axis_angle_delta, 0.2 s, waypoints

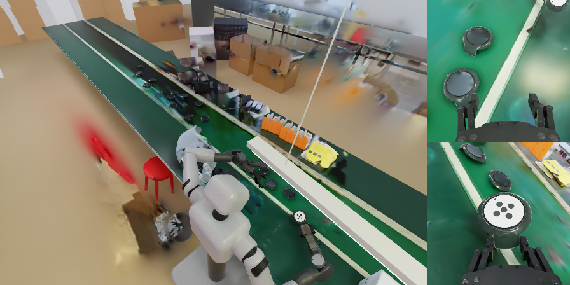R 477 -255 88, 66 66 -37, 74 -46 49, 38. L 499 97 130, 35 -68 -64, -89 -46 0, 72. Camera -299 -321 1348, 45 55 -70, 77 -64 0

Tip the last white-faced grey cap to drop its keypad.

right position: -0.2 0.2 -0.4; rotation: -0.66 -0.65 0.39 25.7; gripper: 0.0
left position: 0.0 0.0 0.0; rotation: -0.32 0.94 0.10 0.2; gripper: 7.2
